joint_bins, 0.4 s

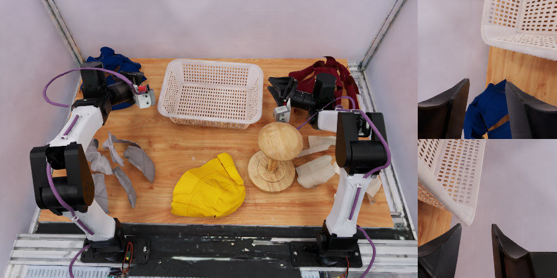R joints 0 120 68 34 -65 -103, 523 -170 139, 41 90 -13, 11 9 99, 37. L joints 5 95 67 -4 45 87, 481 253 203, 66 -65 -36, -55 -9 -83, 43. Camera -170 13 951, 51 3 -86, 2 -100 -2

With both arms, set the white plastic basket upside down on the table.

126 153 129 163 116 134 104 130 155 146 134 148 165 112
